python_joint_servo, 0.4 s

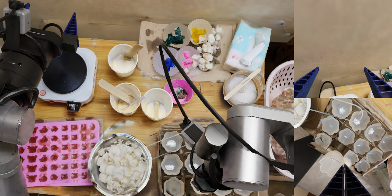R joints -69 -65 53 -135 -93 95 -47, 217 -161 144, -8 5 -99, 67 -74 -10, 4. L joints -23 12 12 -128 17 70 92, 539 219 268, 95 -15 -28, -16 -99 -1, 103. Camera 182 -14 946, 25 2 -97, 6 -100 0
right.servo_j([-1.207, -1.138, 0.924, -2.361, -1.619, 1.652, -0.816])
right.gripper.move(0.004)
left.servo_j([-0.403, 0.202, 0.206, -2.229, 0.296, 1.216, 1.610])
left.gripper.move(0.103)

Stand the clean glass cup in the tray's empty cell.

right.servo_j([-1.218, -1.155, 1.017, -2.370, -1.570, 1.579, -0.822])
right.gripper.move(0.000)
